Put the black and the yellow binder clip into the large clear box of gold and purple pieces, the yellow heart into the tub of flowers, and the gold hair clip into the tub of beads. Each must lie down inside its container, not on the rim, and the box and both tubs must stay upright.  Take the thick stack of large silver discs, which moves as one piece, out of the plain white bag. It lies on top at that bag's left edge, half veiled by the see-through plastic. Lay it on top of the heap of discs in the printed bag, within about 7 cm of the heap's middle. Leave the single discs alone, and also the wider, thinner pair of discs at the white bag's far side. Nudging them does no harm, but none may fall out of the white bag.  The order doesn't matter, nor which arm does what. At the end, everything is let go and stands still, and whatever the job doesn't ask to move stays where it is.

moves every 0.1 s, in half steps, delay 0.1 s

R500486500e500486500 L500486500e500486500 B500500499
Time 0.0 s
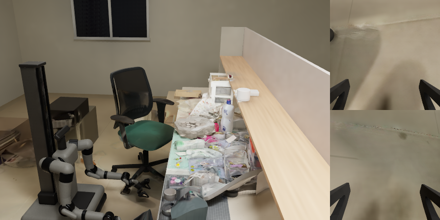C520 R452879632572567480491481402089e337824656 L468880772575566505489519402089e351825774

R502468502e500472500 L500472498e500472500
R504456501e500462500 L500460498e500462500
R504452500e502458500 L500458498e500458498
R504450500e502452502 L500456498e500452496
R504450500e502454500 L502454498e500454498
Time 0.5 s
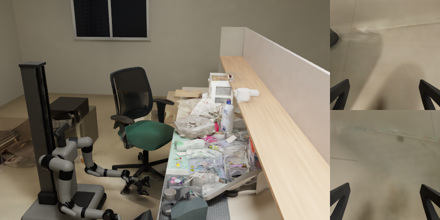C520 R452873632571567480491481402089e337819656 L468873772575566505489519402089e351820774

R504454501e502456500 L502456498e500456498
R504454501e502456500 L502456498e500456498
R504452501e502456502 L502456498e500456498
R504452501e502456502 L500456498e500456498
R504452501e502454500 L500458498e500456498
